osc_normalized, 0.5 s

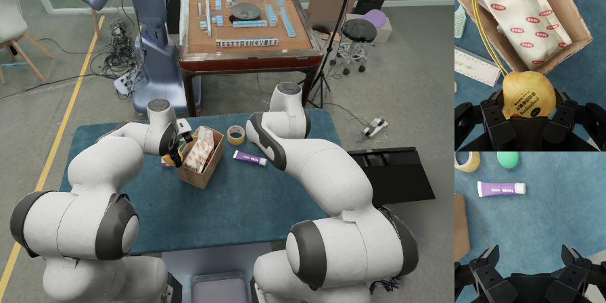R 437 -244 285, 0 0 -100, -41 -91 0, 85. L 470 149 210, 3 1 -100, -89 -45 -3, 66. Camera -129 -33 1147, 55 -4 -83, -5 -100 1

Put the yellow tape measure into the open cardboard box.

[0.000, 0.000, -0.002, 0.000, 0.000, 0.000, -1.00, 0.177, -0.288, 0.007, -0.002, 0.001, -0.156, 0.37]
